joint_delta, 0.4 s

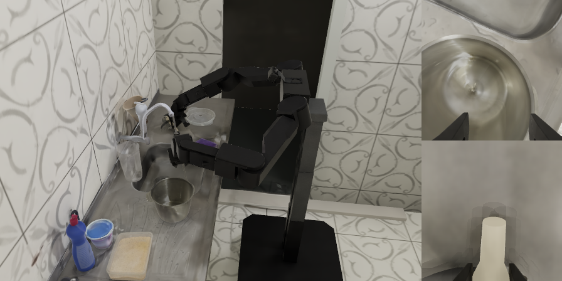R joints -74 16 112 -31 39 42 -32, 640 -285 35, 26 -10 -96, 63 77 9, 22. L joints 71 -63 -67 78 85 -52 -74, 459 354 255, 15 -33 -93, -91 -41 0, 38. Camera 161 1562 1226, 11 -82 -56, -99 -14 0

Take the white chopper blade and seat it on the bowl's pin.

R456532492419493547509478 L514507474569505537503499
